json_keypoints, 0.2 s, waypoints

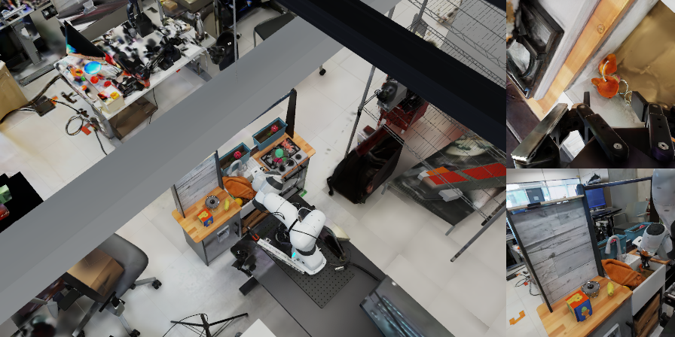R 659 -233 151, 43 -38 -82, -52 64 -57, 58. Camera -612 942 3153, 39 -34 -86, -64 -76 1
{"arm": {"points": [607.6, -187.3, 249.6, 678.9, -257.8, 173.0, 638.7, -207.8, 129.0]}}

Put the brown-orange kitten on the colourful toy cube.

{"arm": {"points": [608.3, -190.3, 245.5, 680.7, -258.7, 168.0, 639.9, -208.3, 124.7]}}
